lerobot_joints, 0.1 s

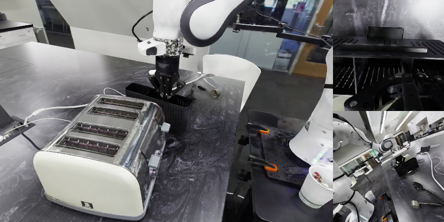R joints 10 9 0 -125 -1 133 -72, 543 95 124, 0 0 -100, -99 16 0, 3. Camera 383 631 464, 23 -79 -57, -95 -30 4
{"j1.pos": 9.7, "j2.pos": 8.7, "j3.pos": 0.2, "j4.pos": -125.0, "j5.pos": -0.5, "j6.pos": 133.5, "j7.pos": -71.9, "grip.pos": 4}

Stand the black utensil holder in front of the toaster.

{"j1.pos": 9.8, "j2.pos": 8.4, "j3.pos": 0.2, "j4.pos": -125.4, "j5.pos": -0.4, "j6.pos": 133.8, "j7.pos": -71.3, "grip.pos": 0}
